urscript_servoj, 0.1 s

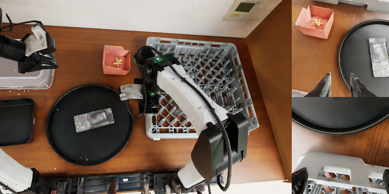R joints 23 102 83 -71 -7 -73, 293 -98 136, -6 12 -99, 99 12 -4, 92. L joints 11 108 105 -81 41 84, 384 205 241, 19 -64 -74, -97 -25 -4, 24. Camera 48 -12 760, 39 -15 -91, -3 -99 15
servoj([0.4083, 1.7868, 1.4500, -1.2476, -0.1221, -1.2771]) # right
rq_move(5) # right
servoj([0.1882, 1.8803, 1.8314, -1.4104, 0.7202, 1.4608]) # left
rq_move(188) # left

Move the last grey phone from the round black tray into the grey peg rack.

servoj([0.4588, 1.7763, 1.3710, -1.1140, -0.3201, -1.2491]) # right
rq_move(186) # left
